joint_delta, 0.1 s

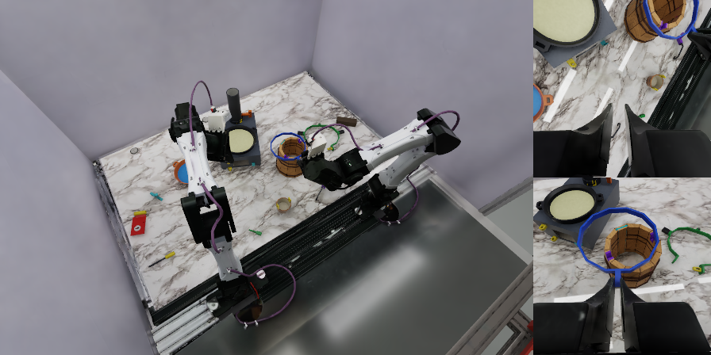R joints 70 71 41 -15 67 42, 230 -97 159, 95 -5 -30, -5 -100 1, 8. L joints -14 103 101 -68 40 28, 338 127 211, 10 -68 -73, -78 -51 36, 17. Camera -183 311 940, 45 -29 -85, -54 -84 0

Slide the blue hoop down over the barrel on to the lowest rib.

R497496470486542553492 L500500500500500500501
